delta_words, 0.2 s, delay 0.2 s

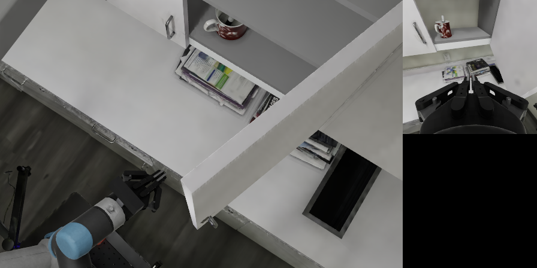R -108 1336 185, 62 53 58, 68 0 -73, 5. Camera 1927, 0 98 22, 100 0 0

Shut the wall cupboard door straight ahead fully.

R right 8 down 31 near 81 ccw 3 close 5
